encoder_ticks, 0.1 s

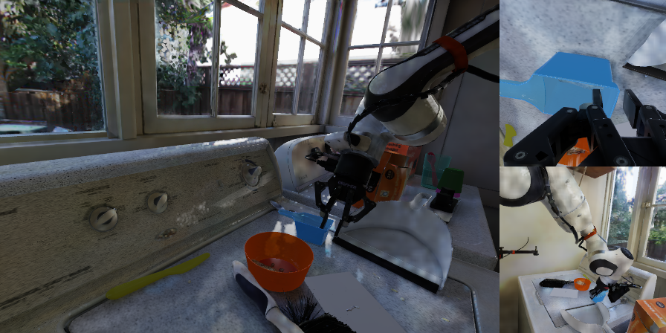R joints -10 36 24 -103 25 134 -124, 620 235 44, -9 52 -85, -91 -40 -15, 28. Camera 345 668 300, 78 -57 -26, -58 -81 7
1936,2455,2326,878,2337,3574,632,28

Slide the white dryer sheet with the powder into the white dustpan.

1939,2440,2323,872,2336,3574,649,28
